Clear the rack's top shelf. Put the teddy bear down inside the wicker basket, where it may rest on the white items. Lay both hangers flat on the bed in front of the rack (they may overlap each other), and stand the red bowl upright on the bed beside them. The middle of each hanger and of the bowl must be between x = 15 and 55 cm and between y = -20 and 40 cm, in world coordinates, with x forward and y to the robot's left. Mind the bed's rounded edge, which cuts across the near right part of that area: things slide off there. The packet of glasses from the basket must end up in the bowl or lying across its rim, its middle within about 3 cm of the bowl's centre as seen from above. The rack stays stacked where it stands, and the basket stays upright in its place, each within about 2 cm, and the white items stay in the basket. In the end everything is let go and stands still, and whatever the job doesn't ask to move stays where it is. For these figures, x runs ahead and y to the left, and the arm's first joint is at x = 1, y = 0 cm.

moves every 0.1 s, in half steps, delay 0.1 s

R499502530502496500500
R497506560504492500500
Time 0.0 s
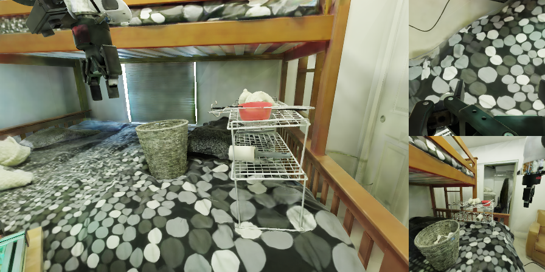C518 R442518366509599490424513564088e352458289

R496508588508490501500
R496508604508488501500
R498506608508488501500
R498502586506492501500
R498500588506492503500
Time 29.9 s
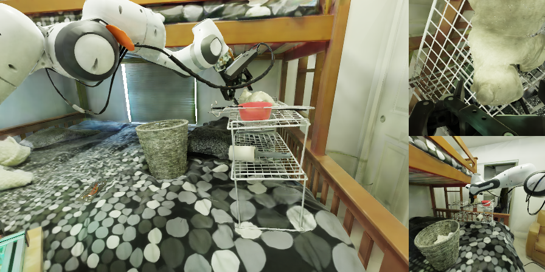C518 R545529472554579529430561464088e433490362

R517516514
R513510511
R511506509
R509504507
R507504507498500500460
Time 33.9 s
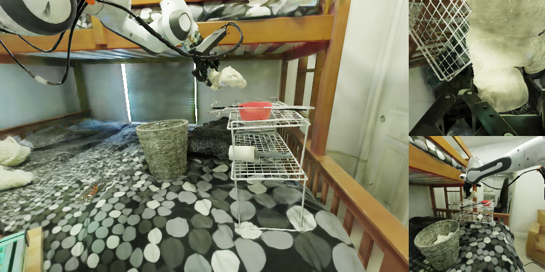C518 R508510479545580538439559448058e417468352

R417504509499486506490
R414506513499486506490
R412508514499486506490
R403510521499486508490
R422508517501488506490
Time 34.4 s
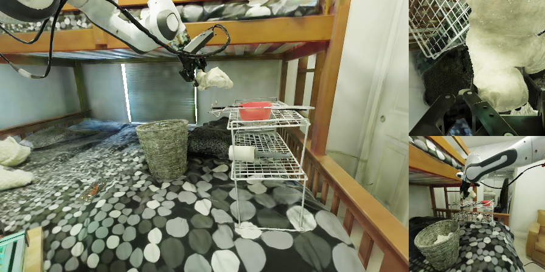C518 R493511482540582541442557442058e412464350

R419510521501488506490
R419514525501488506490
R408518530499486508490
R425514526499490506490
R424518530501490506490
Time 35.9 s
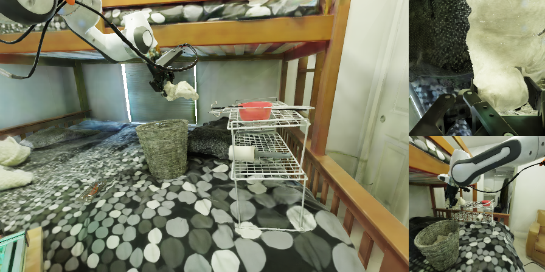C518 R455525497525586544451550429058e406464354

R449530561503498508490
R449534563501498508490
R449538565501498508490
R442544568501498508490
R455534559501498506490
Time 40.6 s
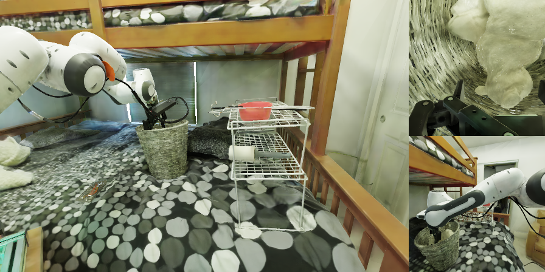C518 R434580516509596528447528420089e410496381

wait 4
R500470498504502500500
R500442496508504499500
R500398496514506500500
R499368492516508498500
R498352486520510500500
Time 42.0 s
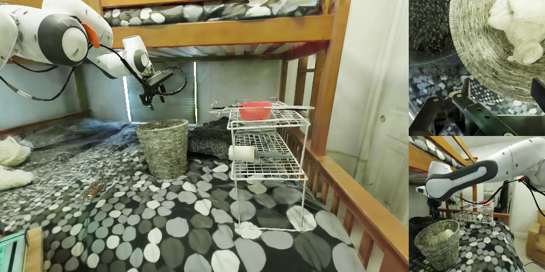C518 R439538514518589542437543435065e407477369

R557432408512538515465
R556452410510536515475
R550468415508534515484
R529486441507522513494
R527486443507522511500
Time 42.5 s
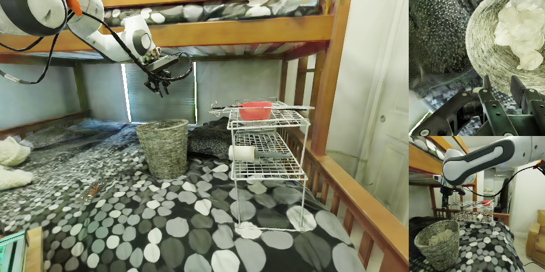C518 R451525499521589541421540454030e406466357

R531482443509524513500
R542474434509530513500
R550470429509532513500
R553468425509532513500
R551472423508532515500
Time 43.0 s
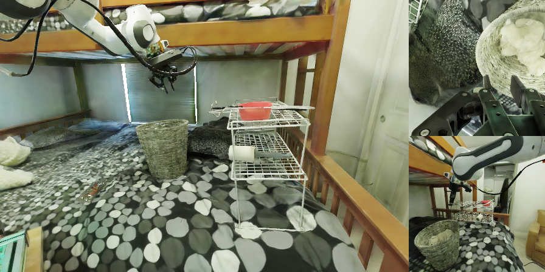C518 R461519489524588540411537472030e405462351

R551476423506532515500
R551480423504532517500
R553482423502532516500
R553486425502532516500
R556490428502532514500
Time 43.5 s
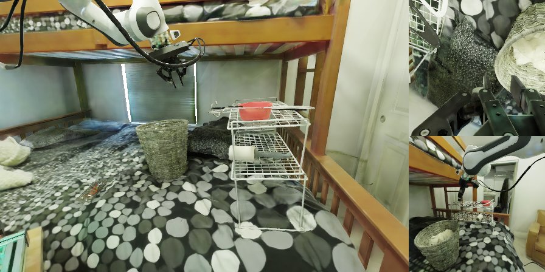C518 R473513476526589537405531493030e404458344

R556492430502532514500
R536498452503522512500
R535500454503522512500
R542500452502524514500
R553500443502528514500
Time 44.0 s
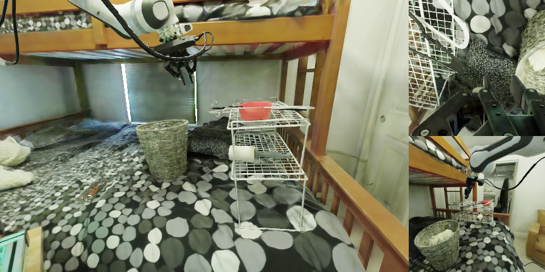C518 R484511465528590532404525511030e404457341

R543500459503520512500
R547498459503520512500
R551500459503524512500
R561500455502528514500
R548502467503520512500
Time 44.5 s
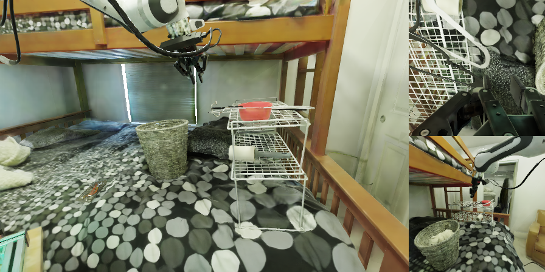C518 R495510454528592527406521528030e406457340

R554506470503520512500
R559512472502522514500
R570514468500526516500
R559514480503520512500
R563514481503520512500
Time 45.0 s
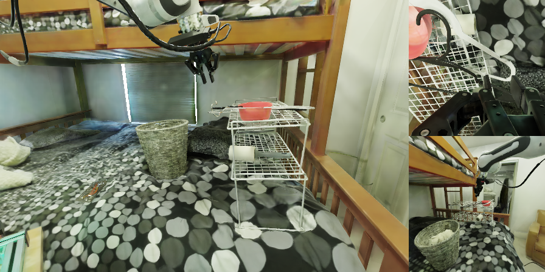C518 R506509444527594521411516543030e410458340

R561516481503520512500
R561514481502520514500
R558514484503518512500
R545512495503512510500
R536512500505510509500
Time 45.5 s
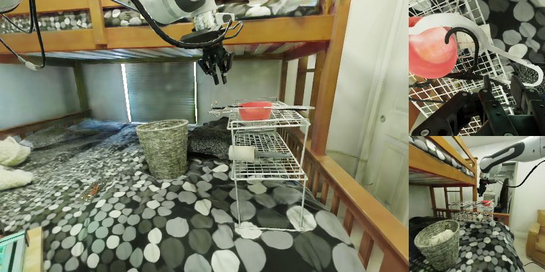C518 R516510437526595516417513554030e414461342

R530512503505508509500
R526512503505508509500
R526510503503506508500
R524510505503504506500
R523512507503504506500
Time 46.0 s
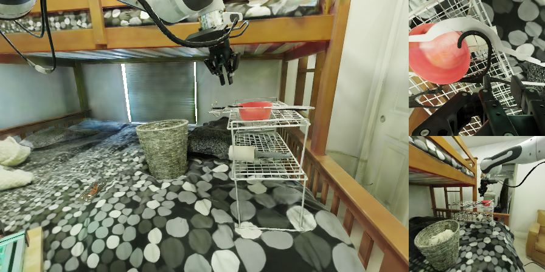C518 R520510435525596514420512559030e417463343

R522512504505504507500
R522512504505504507500
R517512506505502507500
R513512510505500507500
R509512513503498506500
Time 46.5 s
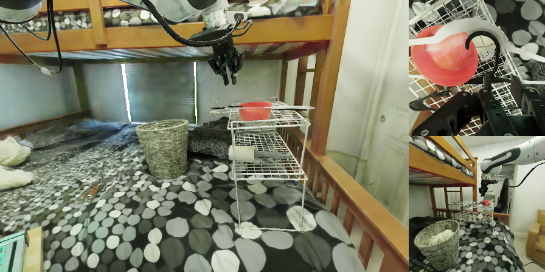C518 R523511433524596514422511562030e419464344

R504512515504498504500
R504512515506498505500
R504512515506498505500
R505510513504498504500
R507506511
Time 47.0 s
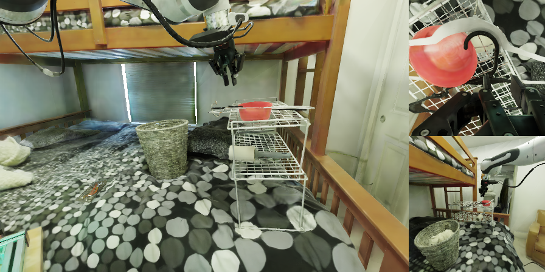C518 R523512434522596515422509562030e420465344

R503502506
hold
hold
R496498498
R496498498
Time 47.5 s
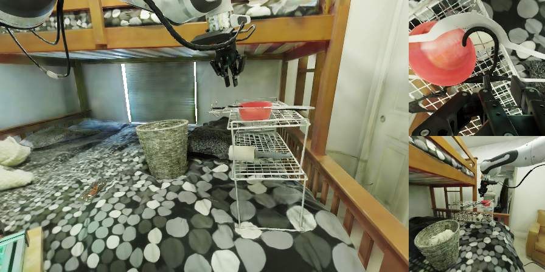C518 R524512435522596516422508562030e422466345

hold
hold
R502524504496500502500
R505548511491500505500
R510572515487502507500
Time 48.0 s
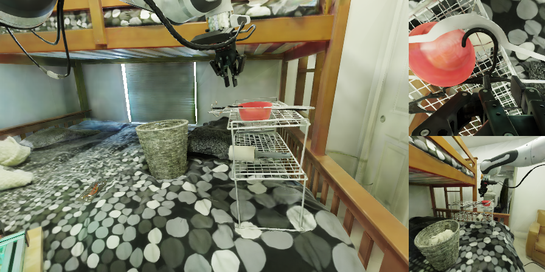C518 R523514435520597514421507561030e423468346

R516582520487502507500
R520574522487502505500
R520562518488502503500
R519546514488504501500
R517534510490504499500
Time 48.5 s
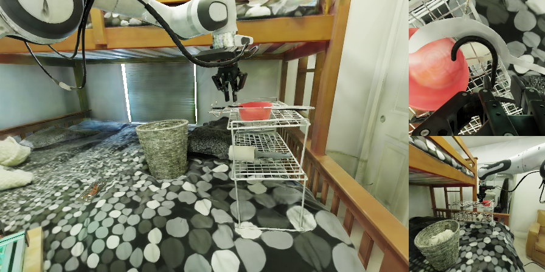C518 R524528438513599509421505561030e427474350

R513520506492504497500
R514516504492504495500
R512514501492504495500
R510516501491504495500
R510518501491504495500
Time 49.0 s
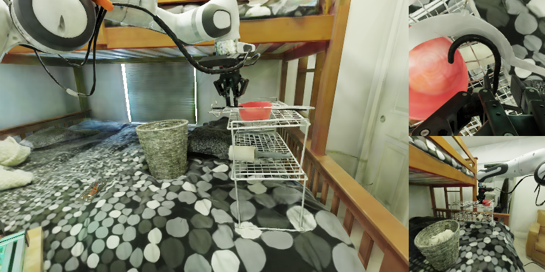C518 R525532438511599507420505560030e430478353

R510520501491504495500
R510518501492504495500
R510512501492504495500
R510506501494504495500
R510502499495504493500
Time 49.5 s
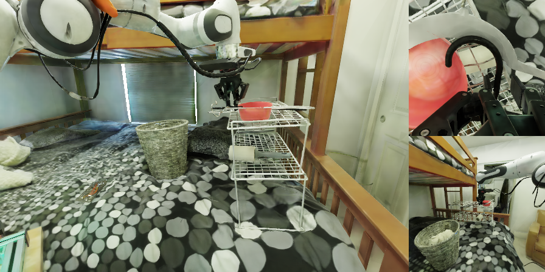C518 R526535439510599505420505560030e431480354

R508500499495504493500
R508500499495504493470
R508500499495504493470
R506500501495504493474
R504500500496504496484
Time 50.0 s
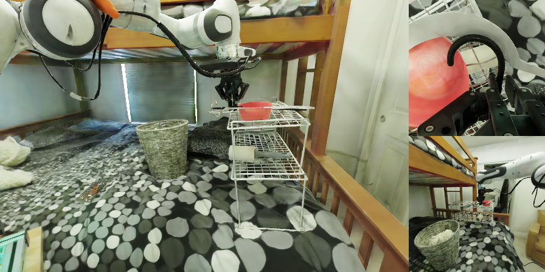C518 R526535438512599504421507561008e431480354

R502502502498502498492
R502502500500502500493
R502502498500500500493
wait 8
R500474498504500498493
R500448498506500497493
R490412497517500494493
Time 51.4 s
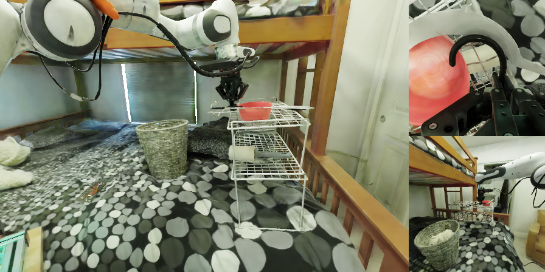C518 R527534439514599503422509562008e430479354

R477382493527500493493
R438376479531502493493
R401384465532506498493
R376424454524510501493
R365462447516514502493
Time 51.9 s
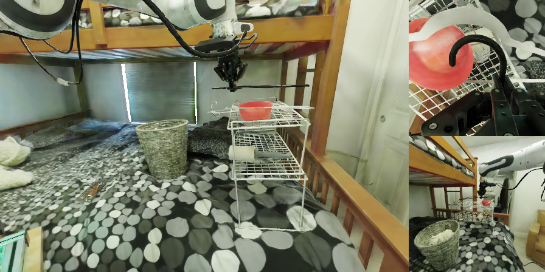C518 R523513437519597517424504565008e422468346

R363494446510516503493
R388510457506512503493
R394512460506512503493
R394508460506514501493
R390504458506516499493
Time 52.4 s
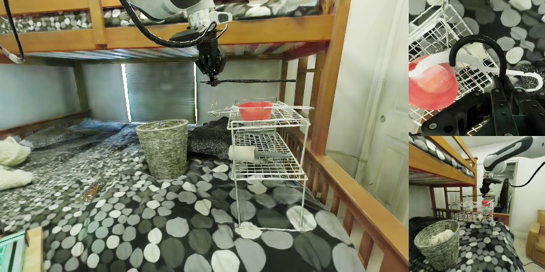C518 R506512429519597517430501571008e407455334

R405502463504512498493
R402500461504512498493
R402500457504514496493
R396500454502516496493
R412500462502512496493
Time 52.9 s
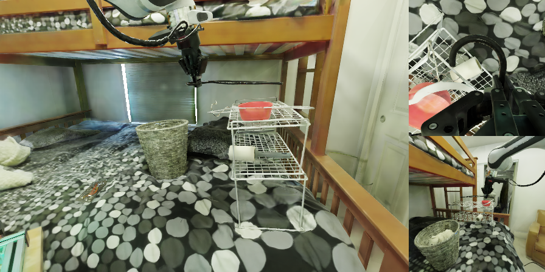C518 R491512424520597516436500577008e395451326

R410500460503514494493
R408502460503514494493
R400502455503516494493
R416502462503512494493
R412500460503514494493
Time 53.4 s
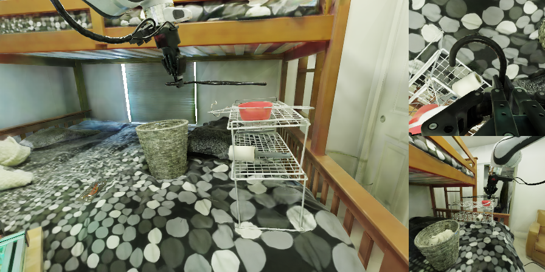C518 R476511418521597514442500582008e384448317

R410502458503514494493
R403504453502516496493
R418504459502512496493
R412508456502514496493
R409514454502514498493
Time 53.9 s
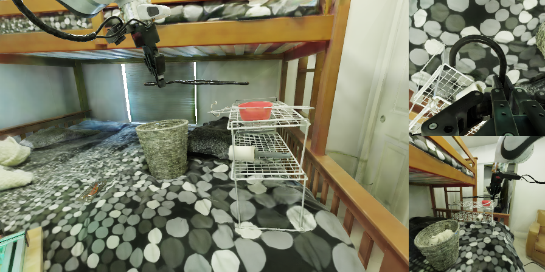C518 R463511413523596514449500586008e374449309

R397518450500516498493
R412516458500512498493
R412528458500512500493
R414540456502514502493
R409552454502516502493
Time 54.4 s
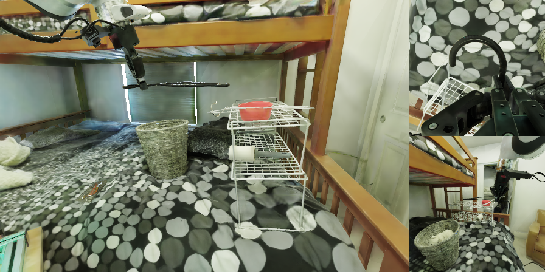C518 R450513407525596511456501590008e365451301

R424546461502512502493
R431556466502510502493
R439570471504510502493
R440586475504510502493
R454572483504508502493
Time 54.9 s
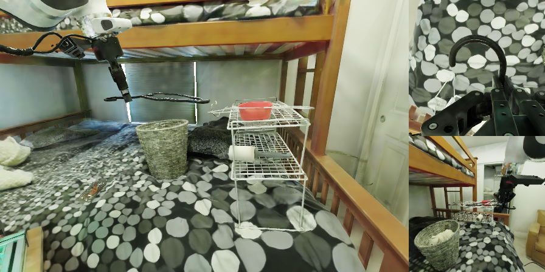C518 R440524402523597507461502592008e359453297

R463576486504506502493
R471582491506504503493
R475594493506504503493
R479580494504504500493
R482582496504504502493
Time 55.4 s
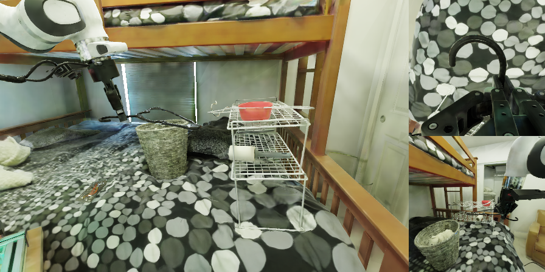C518 R436538399522597506463502593008e358453296

R486586500
R488598503504502504493
R488582503
R488586503
R490588503504502504493
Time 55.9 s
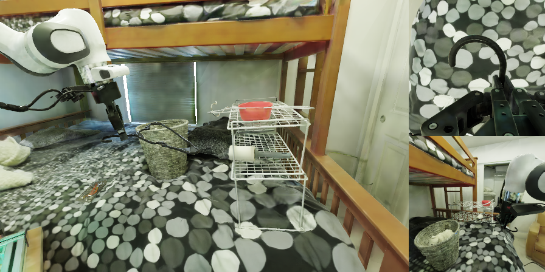C518 R435552399520598506463502593008e361452300

R490598501504504504493
R492582499
R494584499
R496586500502504502493
R498596498
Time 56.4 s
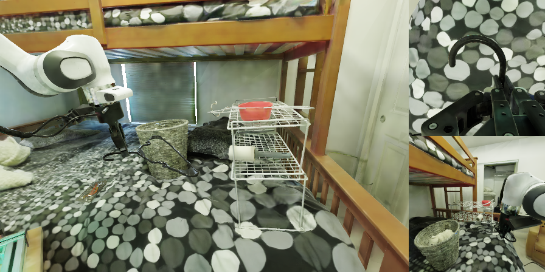C518 R434567400518598506463501593008e367450307

R498580496502502502493
R500584496500502502493
R502586496
R502596496500502502493
R499580494
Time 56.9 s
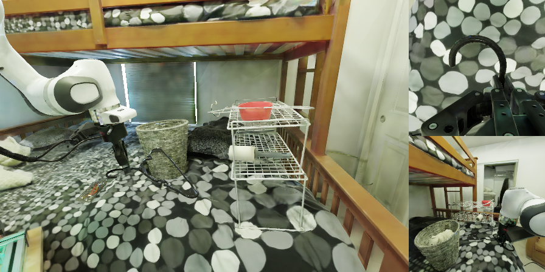C518 R434583400516599505463501593008e376449316

R498584496
R498586496500502502493
R498594498
R494578497
R494582501502504504493
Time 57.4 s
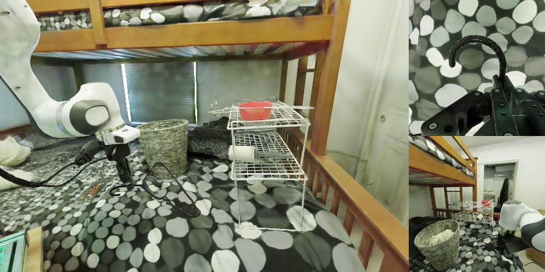C518 R435598399515599504463502593008e389450327

R493584505503504506493
R495588509503504506493
R493568509503504506493
R493564509503504506493
R490554513504502504493
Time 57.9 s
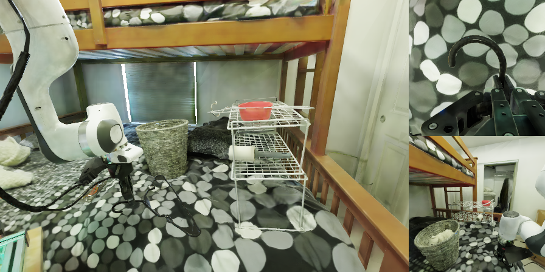C518 R435612398513599503464502593008e405455335

R489548513
R487536513
R487530511
R487524511
R487520509
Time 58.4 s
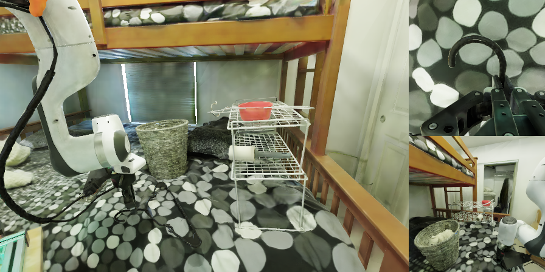C518 R436620398513599503464502593008e413460341

R487518509
R485516508
R485516508
R485514508
R485510506
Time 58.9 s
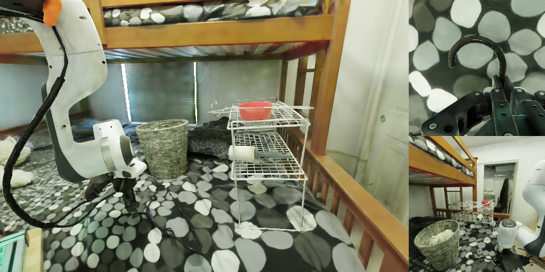C518 R436623399513599503464502593008e416462344

R483506506
R483502504
R483500504
R483500504
R483500504
